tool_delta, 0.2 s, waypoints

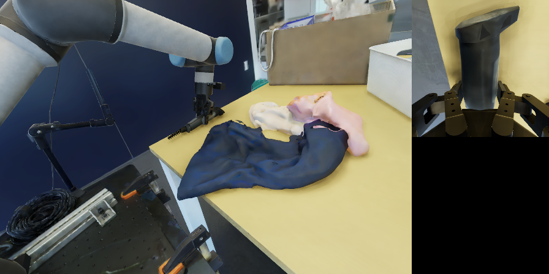R -100 355 781, -28 94 -20, 59 0 -81, 46. Camera 362, -11 49 86, 97 23 0

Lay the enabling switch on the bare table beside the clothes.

R499499500500500500539
